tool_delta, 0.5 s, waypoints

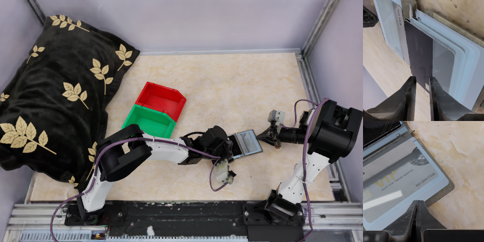R 266 931 450, -87 37 31, 34 1 94, 0. L 146 920 412, 71 67 20, -65 74 -17, 13. Camera 953, -4 87 49, 100 4 0

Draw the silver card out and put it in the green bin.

R503493509504499499500 L502512503496500499501
